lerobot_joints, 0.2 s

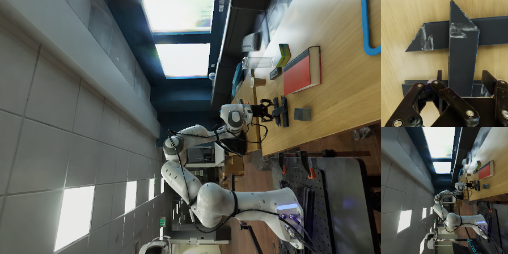R joints 38 45 -7 -118 13 161 113, 484 282 33, 0 0 -100, 100 -4 0, 69. Camera 193 -828 516, 18 98 4, 0 4 -100
{"j1.pos": 38.5, "j2.pos": 44.8, "j3.pos": -6.9, "j4.pos": -118.3, "j5.pos": 12.8, "j6.pos": 161.1, "j7.pos": 112.5, "grip.pos": 78}

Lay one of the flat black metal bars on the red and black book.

{"j1.pos": 38.5, "j2.pos": 44.8, "j3.pos": -6.9, "j4.pos": -118.3, "j5.pos": 12.9, "j6.pos": 161.1, "j7.pos": 112.5, "grip.pos": 33}
